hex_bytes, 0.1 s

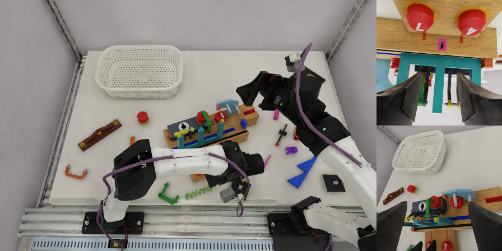R 181 643 493, -43 27 86, 84 47 27, 91. L 64 845 378, -14 88 45, -91 7 -41, 50. Camera 958, -1 86 50, 100 1 0

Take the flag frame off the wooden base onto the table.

8008008008008008000007E18188267EC80180272A
